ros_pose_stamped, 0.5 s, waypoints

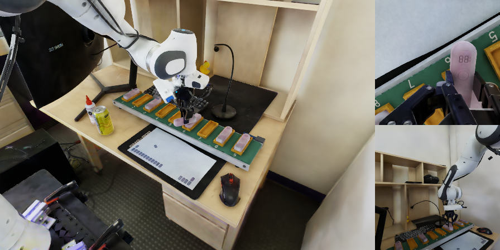R 631 -57 97, 0 0 -100, 54 84 0, 30. Camera 86 -468 632, 62 45 -64, 58 -81 -1
pose: {position: {x: 0.6309, y: -0.0575, z: 0.0975}, orientation: {x: -0.281, y: -0.960, z: 0.000, w: 0.002}}
gripper: {position: 0.0298}

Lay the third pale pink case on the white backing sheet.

pose: {position: {x: 0.5418, y: -0.1438, z: 0.0794}, orientation: {x: -0.577, y: -0.817, z: -0.001, w: 0.001}}
gripper: {position: 0.0001}
